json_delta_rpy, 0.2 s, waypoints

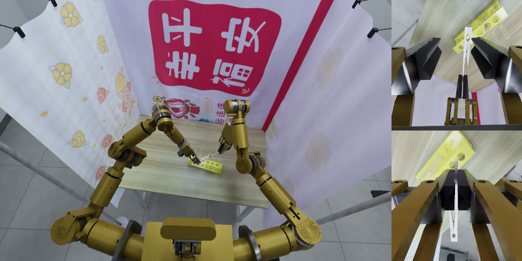R 485 -167 254, -10 18 -98, -87 -49 1, 3. L 389 -18 339, 9 -34 -94, 87 48 -9, 39. Camera -109 -7 1358, 55 0 -83, 3 -100 2

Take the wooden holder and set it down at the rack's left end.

{"right": {"position": {"x": 0.1, "y": 0.0, "z": 0.0}, "rotation": {"roll": 0.0, "pitch": 0.0, "yaw": -0.1}, "grip": 0.00}, "left": {"position": {"x": 20.6, "y": -14.9, "z": -22.4}, "rotation": {"roll": 2.2, "pitch": -4.2, "yaw": 1.0}}}
